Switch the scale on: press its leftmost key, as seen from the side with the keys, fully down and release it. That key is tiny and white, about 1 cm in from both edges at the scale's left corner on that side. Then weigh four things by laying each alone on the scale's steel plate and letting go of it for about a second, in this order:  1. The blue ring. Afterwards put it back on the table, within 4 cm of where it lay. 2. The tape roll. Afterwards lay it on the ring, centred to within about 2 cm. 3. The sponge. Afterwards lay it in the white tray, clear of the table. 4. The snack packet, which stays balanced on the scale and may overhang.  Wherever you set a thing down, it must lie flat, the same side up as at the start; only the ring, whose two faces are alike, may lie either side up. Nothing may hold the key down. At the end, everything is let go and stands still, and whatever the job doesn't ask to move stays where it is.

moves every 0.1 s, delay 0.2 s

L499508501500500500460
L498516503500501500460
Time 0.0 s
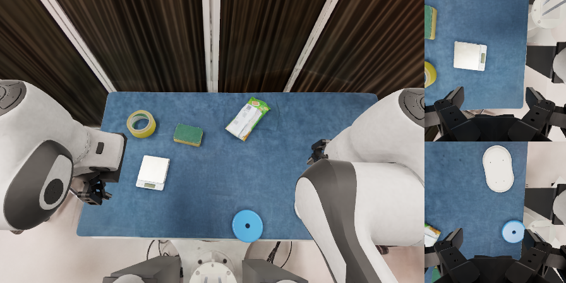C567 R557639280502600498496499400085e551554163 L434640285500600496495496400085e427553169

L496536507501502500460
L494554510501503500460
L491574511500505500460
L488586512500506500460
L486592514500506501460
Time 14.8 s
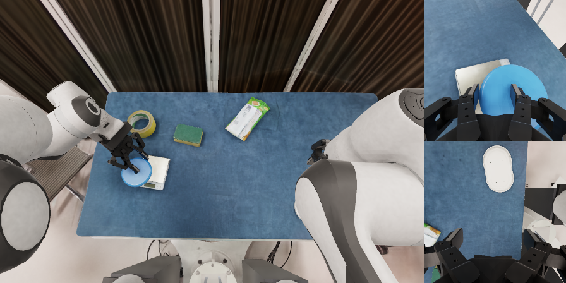C567 R557639280502600499496499400085e551554163 L434694310548578460451486414044e424560252

L501498498
L502500497
L502502497
L501502498
L501502499
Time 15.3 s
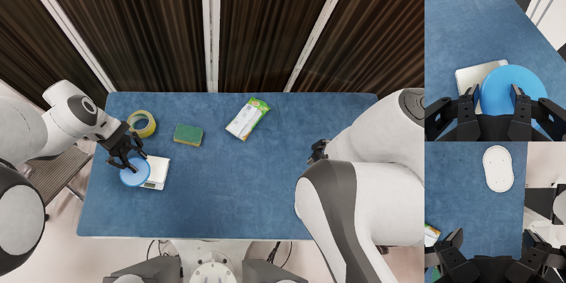C567 R557639280502600499496499400085e551554163 L433692310549578461451487414044e424559251

hold
hold
L501501502
L501501502
L500501502
L500501502
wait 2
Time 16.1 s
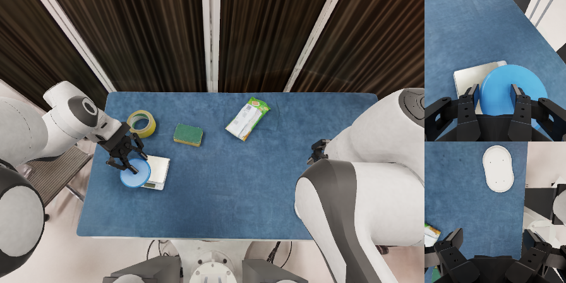C567 R557639280502600499496499400085e551554163 L434692309549578460451487414044e424559251

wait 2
L505501503
L510501505
L520501512
L528500517
L533507522
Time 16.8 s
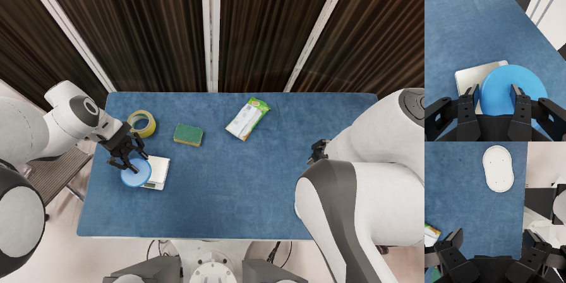C567 R557639280502600499496499400085e551554163 L435693310548578460450487414044e425559251

L534514525
L523522520
L513529515498498500490
L505530511497498499490
L501527510498497499490
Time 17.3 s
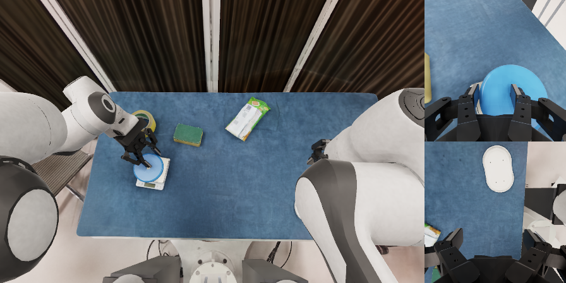C567 R557639280502600499496499400085e551554163 L445694314547579461449488415044e427560253

L501524510498497499490
L502521510
L502515510
L503511510
L503508510
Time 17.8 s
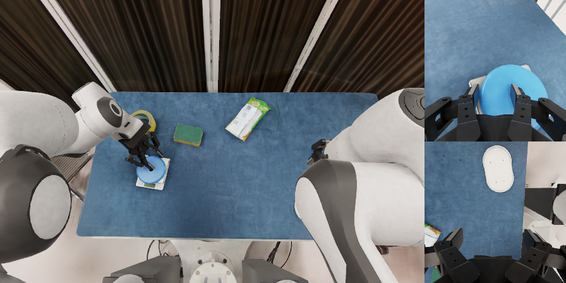C567 R557639280502600499496499400085e551554163 L445701314546579460450486414044e428564257

L503507509
L503506509500499498514
L502506507500499498512
L501505505500500498512
L500503502500500498505
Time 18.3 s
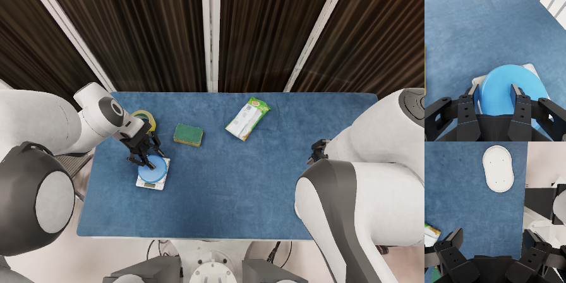C567 R557639280502600499496499400085e551554163 L446703316547579461451486414050e428565259

hold
hold
L499498499
L499498498
L499499498
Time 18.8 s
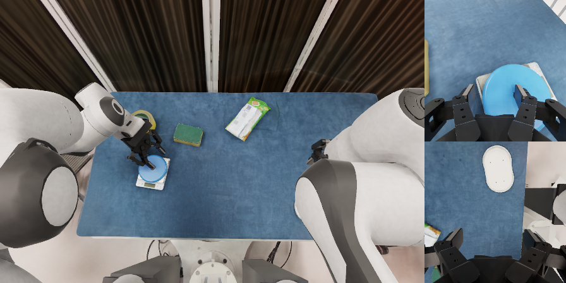C567 R557639280502600499496499400085e551554163 L446704317548578461451487414056e428567260

L500499498
L501499498
L501495498
L501491498
L500485499499500501505
L500479499500500501505
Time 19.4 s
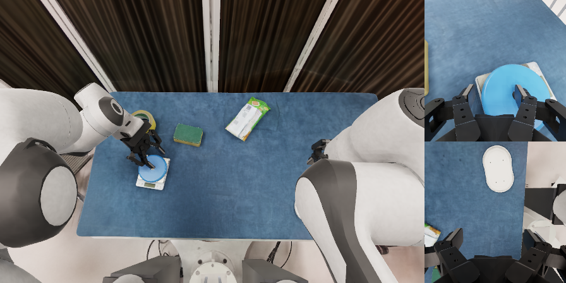C567 R557639280502600499496499400085e551554163 L446704317549578461451487414056e427566260

L499481499
L498484498
L498488497
L498492495
L498494495
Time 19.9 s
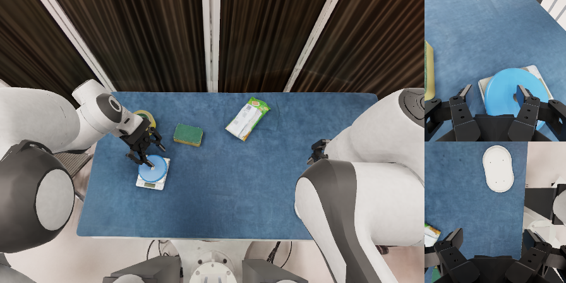C567 R557639280502600499496499400085e551554163 L447701318550578461450489414061e427565259

L497494495
L497495495
L498497496
L499499497
L499500498
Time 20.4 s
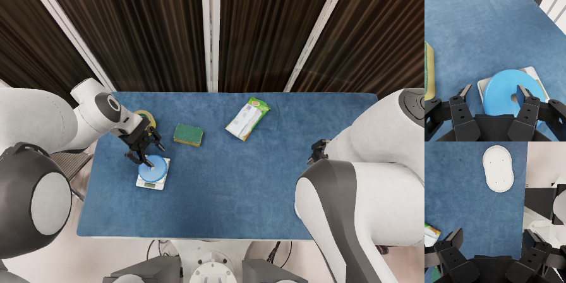C567 R557639280502600499496499400085e551554163 L446699317549578461451487414061e427564258

hold
L500502501
L500502501
L500502502
L500502502
L500502502
L500502502
L500502502
L500502502
L499505501
L498508501
L498511501
L498514501
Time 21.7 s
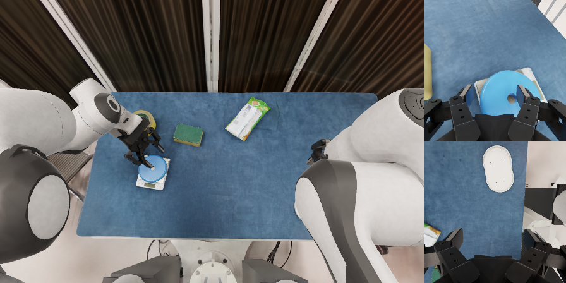C567 R557639280502600499496499400085e551554163 L446698316548578461451487414061e427564257

L499515501
L499516501
L500515502
L500514503
L501512503
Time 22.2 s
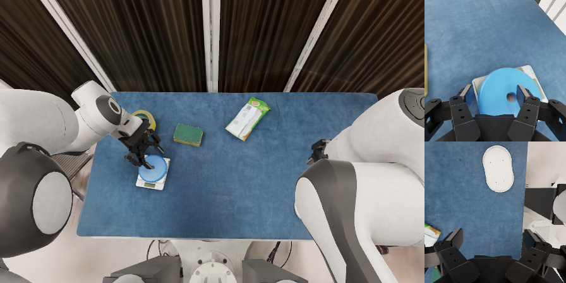C567 R557639280502600499496499400085e551554163 L445701315548578460452485414061e427565258

L501509504
L502507504
L502506505
L502505505
L502505505
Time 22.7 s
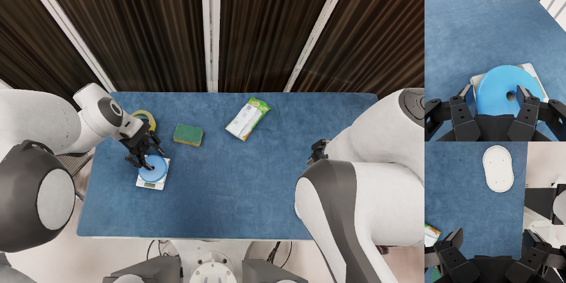C567 R557639280502600499496499400085e551554163 L445703315547579460452485414061e427566259

L502505504501501498460
L502504504501501498460
L502503504501500498460
L502504501500500499460
L501505500500499499460
L501504500500499499460
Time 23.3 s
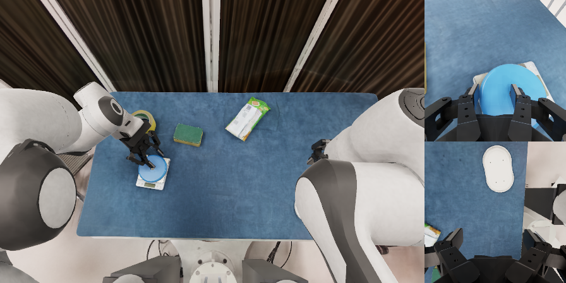C567 R557639280502600499496499400085e551554163 L445703316547579460451486414044e427566260

L501504500500500499460
L501504500
L501504500
L501504500
L501504500
L501499500
L501494500
L505481498
L508469496
L529468483
L548468470
L565474455
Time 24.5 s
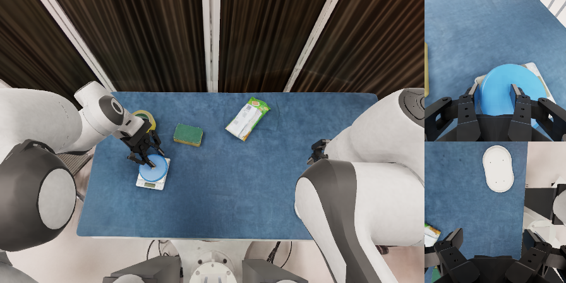C567 R557639280502600499496499400085e551554163 L446702317548579461450487414043e428565259

L573482446498498501490
L574487443499497502490
L571490443499497503490
L568491444500497503490
L567491446500497503490
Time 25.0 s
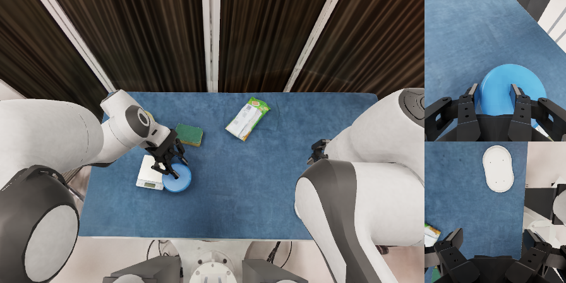C567 R557639280502600499496499400085e551554163 L472699304549577459448488415043e434560252

L566491447500496503490
L566491448500496503490
L565491449500497503490
L565492450500497503490
L564492452500497503490
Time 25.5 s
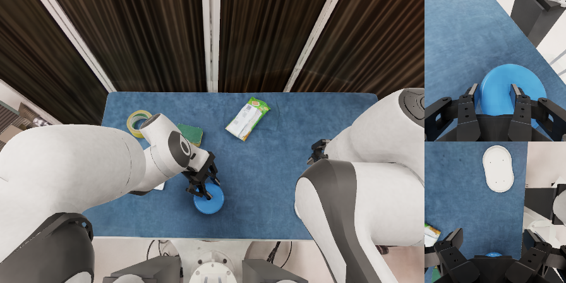C567 R557639280502600499496499400085e551554163 L503701284549577459449488415043e444557245

L564493454500497503490
L555494460500497503490
L547496466500498502490
L528497480499498502490
L514497492499497502490
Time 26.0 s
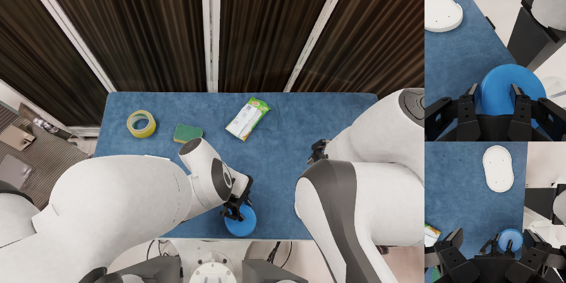C567 R557639280502600499496499400085e551554163 L526700268549578460449488415043e451557241

L504497501499497501490
L500497504499496501490
L500496503499497501490
L500496502499497501490
L500495502
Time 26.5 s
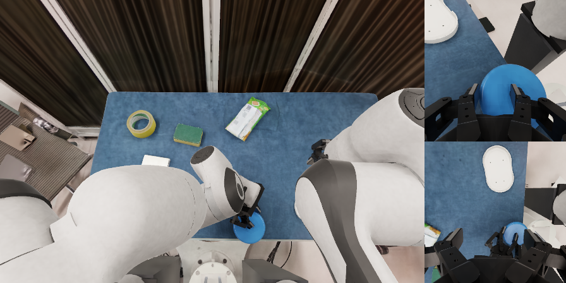C567 R557639280502600499496499400085e551554163 L531701264548578460449488415043e454557240

L500496501
L499496500
L499497500
L498497499
L498497499
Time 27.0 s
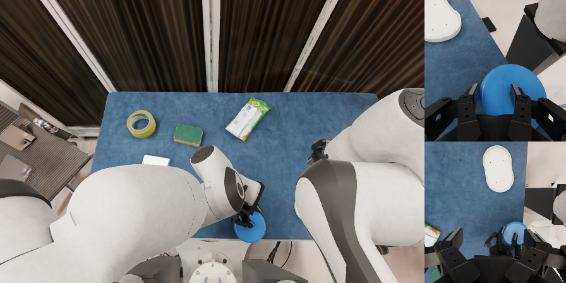C567 R557639280502600499496499400085e551554163 L531700265548578461451487414043e454557240

L498497499
L498497499
L498498498
L498499498
L498500497
L498500498
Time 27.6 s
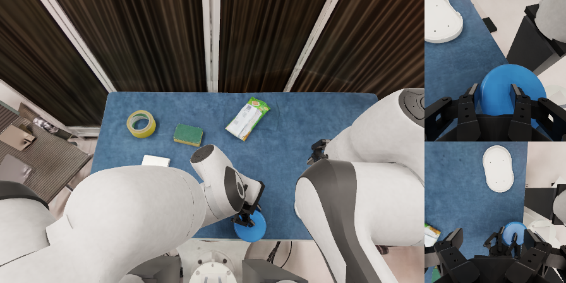C567 R557639280502600499496499400085e551554163 L531699265549578461452487413043e454557240

L499500498
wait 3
L500504500
L500509500
L500514500
L501518500
L502522501
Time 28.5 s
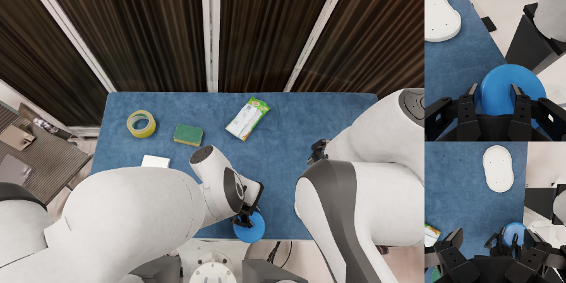C567 R557639280502600499496499400085e551554163 L530700264548578461452487414043e454557240

L502524502
L503524504
L504524505
L506520507
L507516507
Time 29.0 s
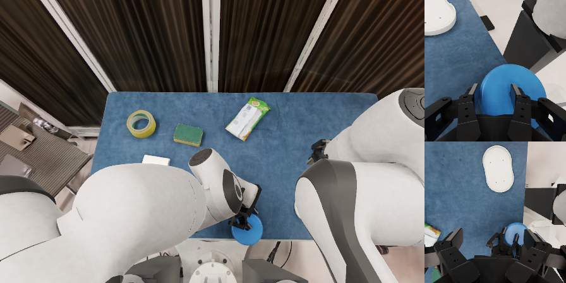C567 R557639280502600499496499400085e551554163 L529703263547578460452485414043e454558241

L507513508
L507511507
L506511507502501498514
L506511507502501498512
L505510505501501499512
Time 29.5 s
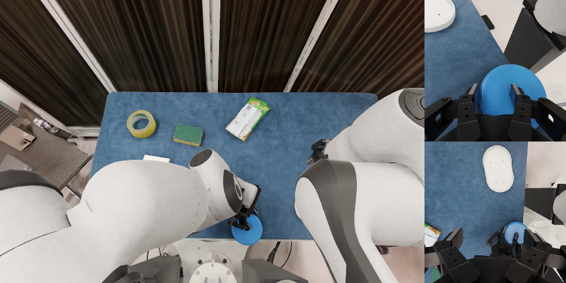C567 R557639280502600499496499400085e551554163 L529705263548578460452485414043e455560243

L504508504501500499506
L502505502
L501502501
hold
L499498499
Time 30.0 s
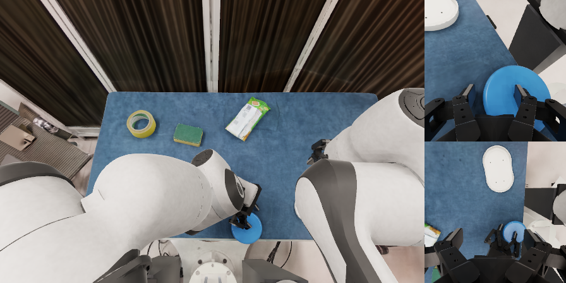C567 R557639280502600499496499400085e551554163 L531708264549578460451487414055e457562246

L499498499
L499498499
L499498499
L499494499
L499490499
L499482499
L499474499
L490465504500500501505
L480458507499500502505
L456464520501501506500
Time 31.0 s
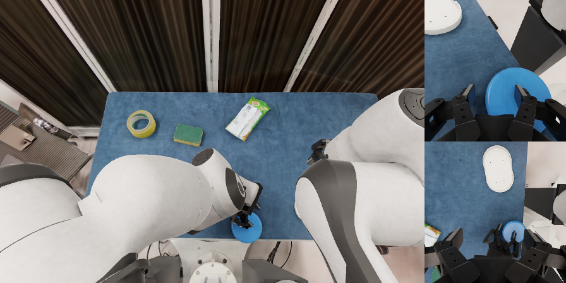C567 R557639280502600499496499400085e551554163 L532706266550578462451489414056e456561245

L435473532503501510500
L420482540505501512500
L414487542505500513500
L415489541504500513500
L417489540504500512500
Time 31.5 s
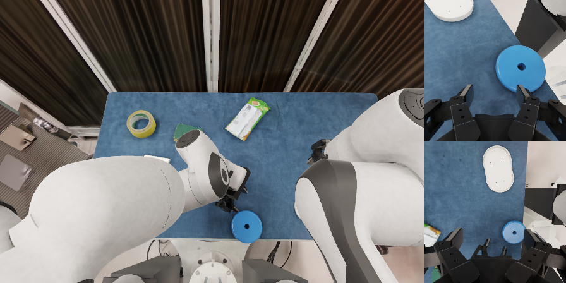C567 R557639280502600499496499400085e551554163 L517698280544584468451493413060e449555239

L420489540504500512500
L421489541504500512500
L422489542504500512500
L423489544504500512500
L424490545504500512500
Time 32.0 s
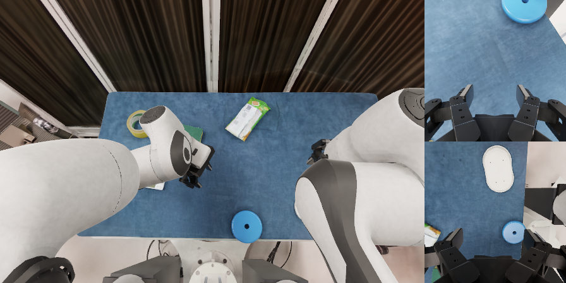C567 R557639280502600499496499400085e551554163 L487696300532592477451496413060e441553238

L424491546504500512500
L424492547504499512500
L424495548504499512500
L424498549504499512500
L423500550504500512500
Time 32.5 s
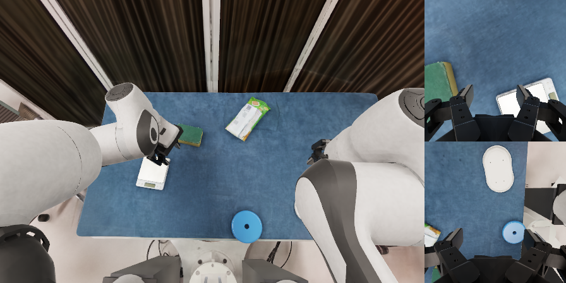C567 R557639280502600499496499400085e551554163 L456692321519598489451500413060e435553241

L423502552504500512500
L423502553505501512500
L431503548504501511500
L439504543504501510500
L460505528502501508500
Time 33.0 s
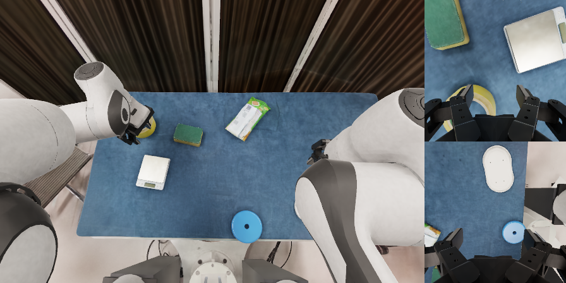C567 R557639280502600499496499400085e551554163 L429690340507600498452501413060e431557247

L477505516500501506500
L489505507499501504500
L493504502499501503500
L493503501499501503500
L493502500499501503500
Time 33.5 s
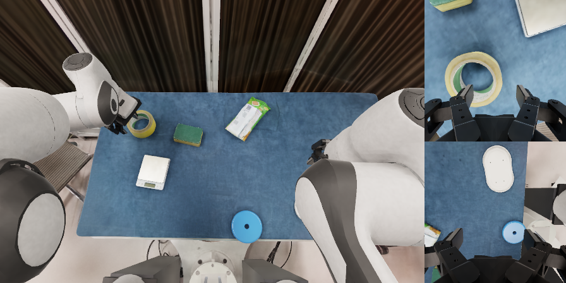C567 R557639280502600499496499400085e551554163 L420691347503600500451502413060e430560252

L494502500
L495501500
L497501500
hold
hold
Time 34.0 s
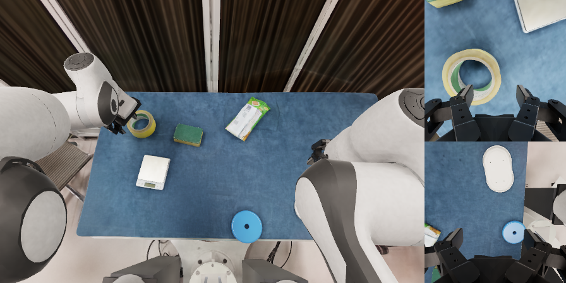C567 R557639280502600499496499400085e551554163 L419691348500600500450500414060e430560252

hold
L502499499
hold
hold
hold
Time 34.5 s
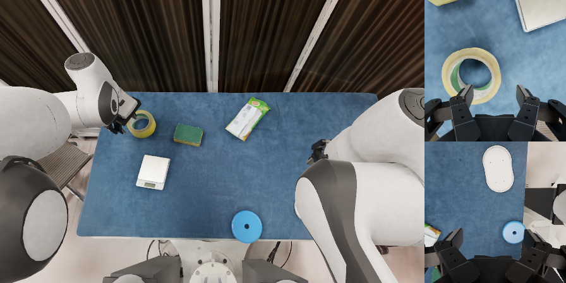C567 R557639280502600499496499400085e551554163 L419691348500600500450500413060e430560253

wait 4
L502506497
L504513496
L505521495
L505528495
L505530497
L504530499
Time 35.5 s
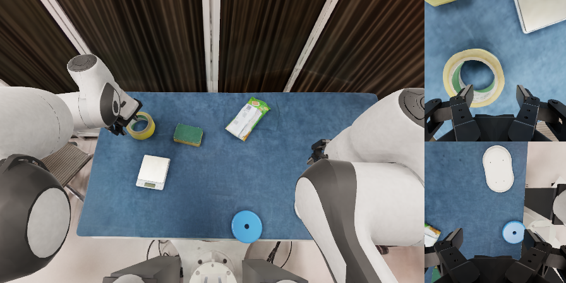C567 R557639280502600499496499400085e551554163 L419695346500600498450498413060e430561254

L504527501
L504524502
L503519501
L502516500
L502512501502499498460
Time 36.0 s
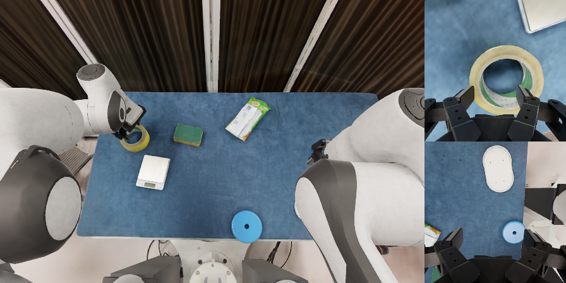C567 R557639280502600499496499400085e551554163 L420701346499600498450498414060e431564258

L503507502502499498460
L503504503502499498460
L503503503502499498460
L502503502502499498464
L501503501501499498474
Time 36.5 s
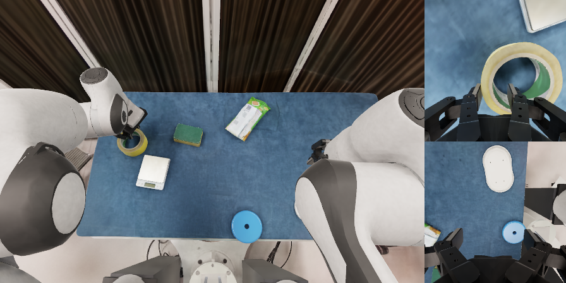C567 R557639280502600499496499400085e551554163 L420704346498600498450498414031e431565259

L500503499501500499482
L500503499501501500482
L500503499500501500482
L500503499
L500503499
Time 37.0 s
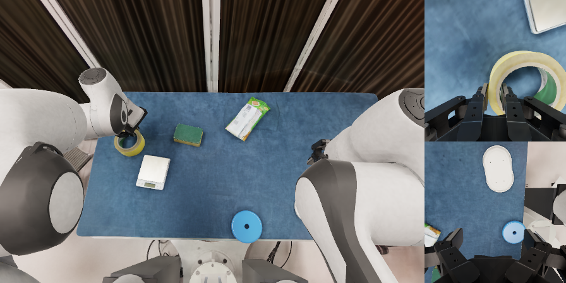C567 R557639280502600499496499400085e551554163 L420704347500600499451499413018e430565258

L500503499
L500503499
L500498499
L500493499
L501480496
L502468493
L507462474500509500490
L513457455500517500490
L519458432499524500490
L522461417500527500490
L523465410500529501490
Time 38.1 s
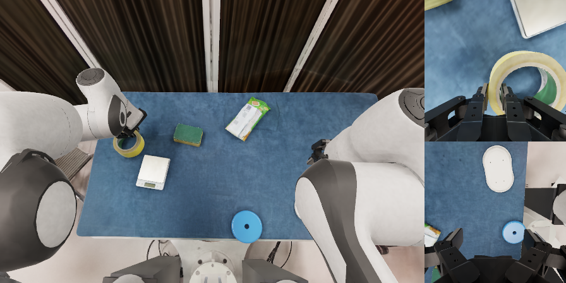C567 R557639280502600499496499400085e551554163 L423699340501600499441500419018e430560252

L523467407501530501490
L520470417502527501490
L517472428502523501490
L510476452503516501490
L505479472503510501490
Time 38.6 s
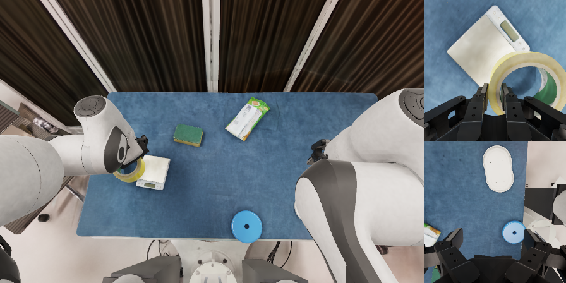C567 R557639280502600499496499400085e551554163 L430694314501600497420499440018e430550234

L501483488503505501490
L500485495502503501490
L500488498502502501490
L500488498
L500489498
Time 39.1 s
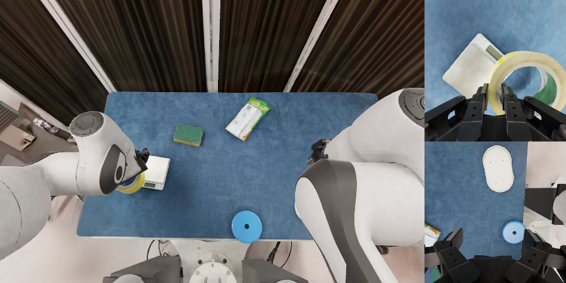C567 R557639280502600499496499400085e551554163 L432691305501600499414500448018e429547223

L500492498
L499495497
L499498497
L499500498
hold
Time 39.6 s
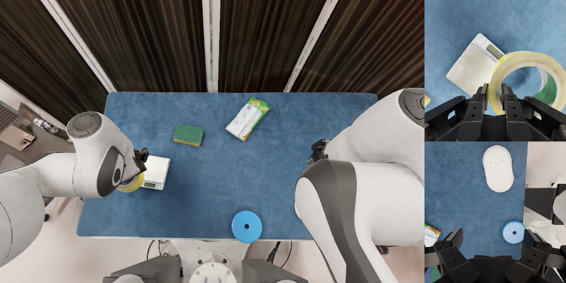C567 R557639280502600499496499400085e551554163 L432688305500600501413501450018e429546220

hold
hold
hold
L500501502
L500501502
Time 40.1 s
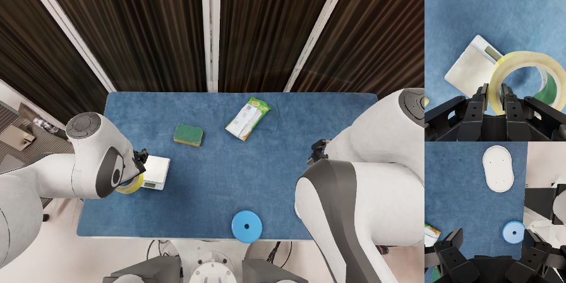C567 R557639280502600499496499400085e551554163 L432688304500600500414500450018e429546219

L500500503
L500501503
L500501502
hold
L500502501
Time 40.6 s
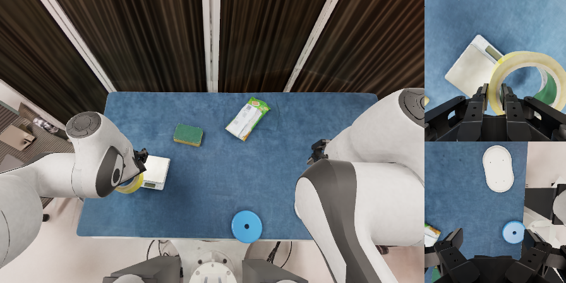C567 R557639280502600499496499400085e551554163 L432688304500600500414500449018e429546220

L500502501
L500508501
L500514501
L500521501
L500526502
L501526504
L501524504
